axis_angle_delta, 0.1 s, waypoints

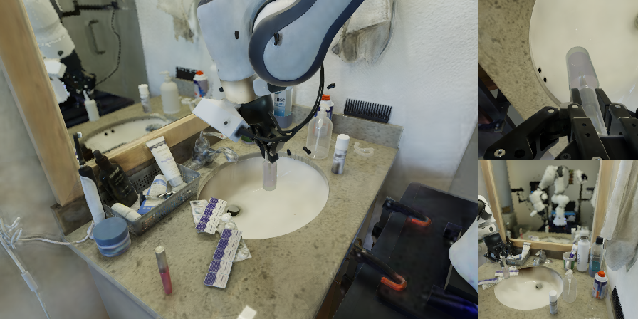R 441 81 173, -10 -33 -94, 96 -29 0, 21. Camera 127 571 511, 54 -66 -52, -78 -63 -1

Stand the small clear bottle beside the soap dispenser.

position: -1.2 -2.9 0.1; rotation: 0.44 -0.27 0.86 4.4; gripper: 0.0
